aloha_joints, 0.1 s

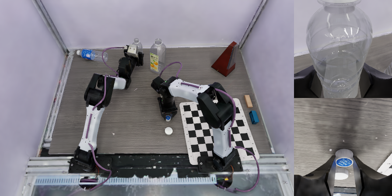R joints 40 114 78 -53 0 31, 241 -76 17, 0 0 -100, 16 -99 0, 29. L joints -19 144 89 57 0 1, 632 85 87, 94 -33 5, -33 -94 0, 53. Camera -178 5 949, 50 3 -87, 0 -100 -3
[-0.338, 2.511, 1.561, 1.003, 0.003, 0.014, 0.60, 0.700, 1.997, 1.359, -0.931, 0.003, 0.545, 0.32]

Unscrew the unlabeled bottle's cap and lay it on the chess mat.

[-0.339, 2.511, 1.561, 1.002, 0.003, 0.014, 0.91, 0.701, 2.002, 1.367, -0.934, 0.003, 0.545, 0.57]
